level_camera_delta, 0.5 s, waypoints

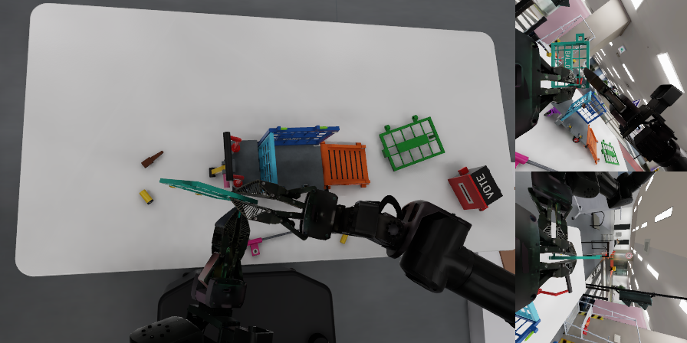R 76 623 58, -96 16 22, 22 -4 97, 8. L 82 674 35, 21 -2 98, 80 58 -16, 4. Camera 843, 17 97 16, 98 -18 0

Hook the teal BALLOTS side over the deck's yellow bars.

R500502499500500500492 L500500500500500500512
